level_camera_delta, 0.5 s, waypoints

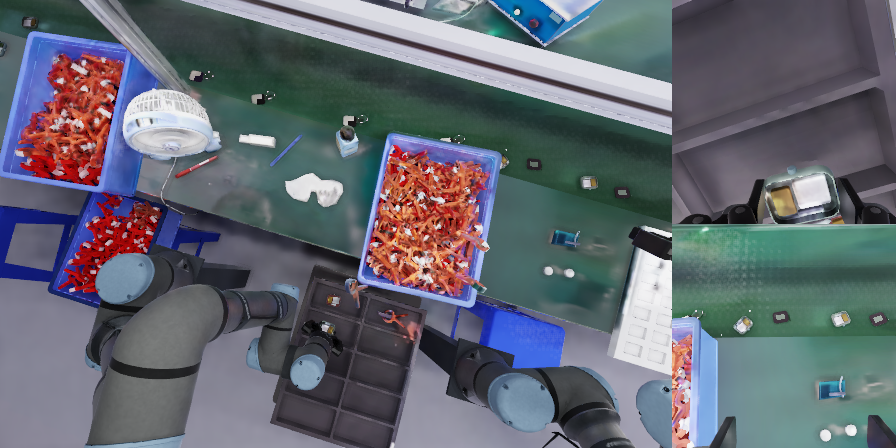R 572 586 64, 12 88 46, 96 2 -29, 88. L -32 1126 -177, 12 98 17, -81 0 59, 53. Camera 1008, 0 99 15, 100 0 0

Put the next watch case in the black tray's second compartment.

L500513499500500500460
